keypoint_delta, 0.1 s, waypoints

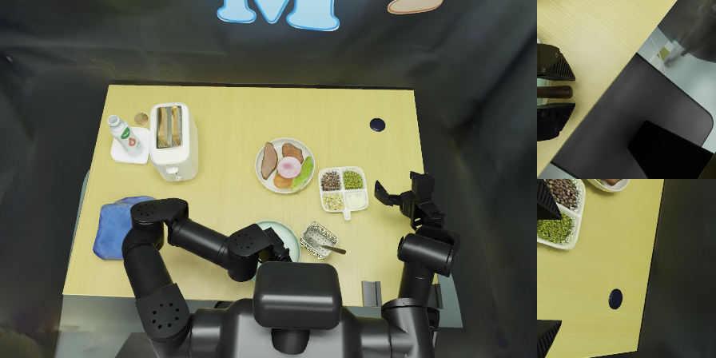R 375 1124 455, -21 58 79, 96 -1 26, 108. L 39 1207 127, 16 96 -23, -81 0 -58, 27. Camera 1256, -1 93 37, 100 1 0

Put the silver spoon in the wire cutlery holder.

L499500499523500516479501485
